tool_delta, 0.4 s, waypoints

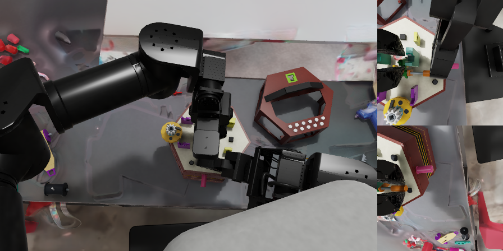R 30 764 157, -60 76 25, -77 -63 9, 11. L 54 751 219, 5 99 -15, -99 7 10, 18. Camera 914, 0 95 31, 100 0 0

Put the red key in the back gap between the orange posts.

R500500500500500500489 L497505448512503481499
